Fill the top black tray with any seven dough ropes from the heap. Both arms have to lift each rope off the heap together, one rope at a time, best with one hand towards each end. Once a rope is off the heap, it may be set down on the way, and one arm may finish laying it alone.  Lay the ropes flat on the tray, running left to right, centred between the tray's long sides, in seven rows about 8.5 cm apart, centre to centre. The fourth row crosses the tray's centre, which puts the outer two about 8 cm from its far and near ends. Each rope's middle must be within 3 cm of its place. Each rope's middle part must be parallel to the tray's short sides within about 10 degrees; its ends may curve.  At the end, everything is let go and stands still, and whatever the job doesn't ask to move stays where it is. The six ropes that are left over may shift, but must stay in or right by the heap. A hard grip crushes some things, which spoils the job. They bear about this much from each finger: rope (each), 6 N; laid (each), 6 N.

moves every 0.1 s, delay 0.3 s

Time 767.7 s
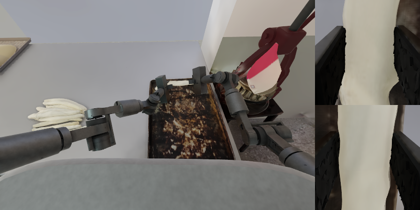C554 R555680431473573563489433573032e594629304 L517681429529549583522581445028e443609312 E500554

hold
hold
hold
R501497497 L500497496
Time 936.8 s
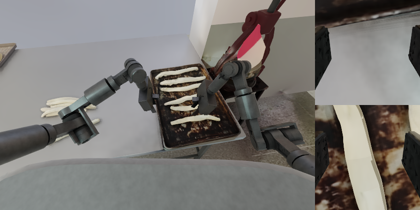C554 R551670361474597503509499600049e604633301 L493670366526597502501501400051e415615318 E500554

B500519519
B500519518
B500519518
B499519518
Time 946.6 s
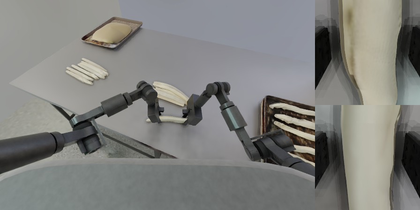C554 R542702362474597502506500600035e598639294 L502702367526597502503501400038e425621311 E500554

hold
hold
hold
R499494500 L500494500
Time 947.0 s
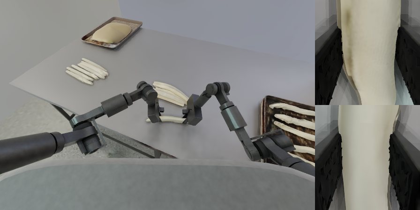C554 R542702363474597502506499600028e598639294 L502702367526597502503501400032e425621311 E500554

R499489500 L500489500
R500487500 L501487500
R500486500 L501486500
R499486500 L501486500
R499486501 L501486500
R500486500 L501486500
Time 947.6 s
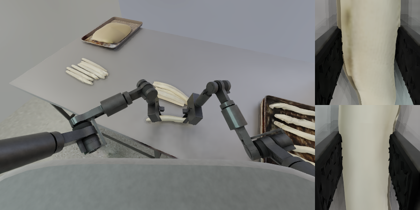C554 R543697362475597502506500600028e598638295 L502697366526597501503501400032e425620312 E500554

R501486500 L501487499500499500500
R501487500500498500500 L502487497500498500500
R502487500 L502487496500498499500
R503487499500498500500 L503488496500498499500
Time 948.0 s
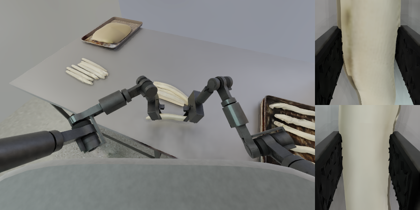C554 R543692362475597501506500600028e598637296 L502692366525597502504501400032e424619312 E500554

R503487498500498500500 L503488495500497500500
R503488498500497500500 L504488494
R504489498 L505489494500498500500
R504489497501498499500 L505490493500497499500
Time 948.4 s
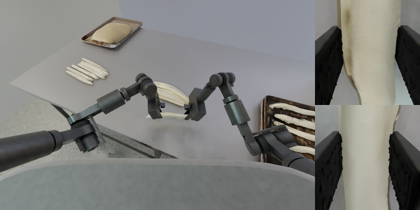C554 R544686362475597501504500600028e599636298 L503686364526597503507501400032e423619312 E500554

R504489497501497499500 L504490493
R504489497500497500500 L504490493500497500500
R504489497500497500500 L505490493500497500500
R504489497 L505489493500498499500
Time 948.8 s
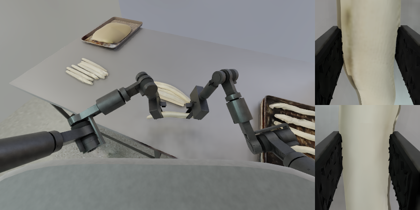C554 R545681360476597500500500600028e600635299 L504682362526596504510501401032e424620312 E500554

R504489497500498500500 L505489493500498499500
R505489496500497500500 L505490493500497500500
R505489496 L505490493
R504489497500498500500 L505489493500498500500
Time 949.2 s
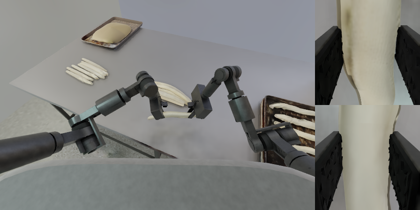C554 R547677359476597499496500600028e602634300 L506677359527596505514501401032e424621311 E500554

R504489497500497500500 L505489493500498499500
R504489497 L505489493500498499500
R504489496e497499500 L505490493
R503493498e496500500 L503494497
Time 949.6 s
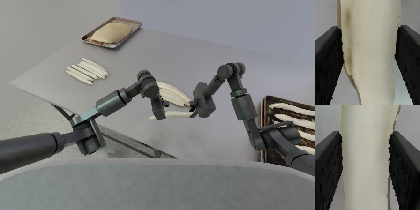C554 R549672357476597498492500600028e603633301 L508673356527596505517501402032e426621311 E500554

L501498499
hold
hold
hold
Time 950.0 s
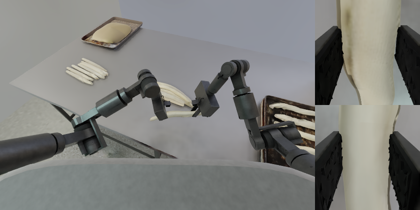C554 R550669356476597498492500600028e603632301 L509670354527596506519501402032e427621311 E500554

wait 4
B499496495
B497492490
B495487485
B493484483
B493482481
B493482481
B493483481
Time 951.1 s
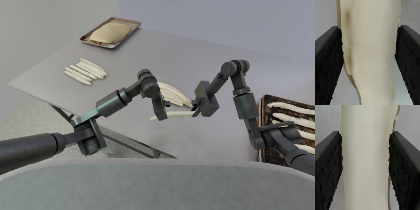C554 R550669356476597498492500600028e603632301 L509670354527596506519501402032e427621310 E500554

B492483481
B492483481
B492483480
B492483480
